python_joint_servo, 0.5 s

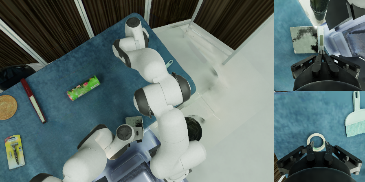R joints -8 37 -5 -97 4 134 31, 662 -387 73, -1 1 -100, -100 0 1, 43. L joints -22 12 -32 -153 20 162 -5, 214 -98 34, 0 0 -100, -92 39 0, 1. Camera 133 -114 1313, 23 -13 -97, -49 -87 0
right.servo_j([-0.134, 0.652, -0.082, -1.692, 0.072, 2.335, 0.535])
right.gripper.move(0.043)
left.servo_j([-0.389, 0.207, -0.558, -2.677, 0.352, 2.832, -0.091])
left.gripper.move(0.001)

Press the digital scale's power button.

right.servo_j([-0.133, 0.652, -0.084, -1.692, 0.072, 2.334, 0.535])
left.servo_j([-0.419, 0.237, -0.516, -2.665, 0.407, 2.844, -0.130])
left.gripper.move(0.000)
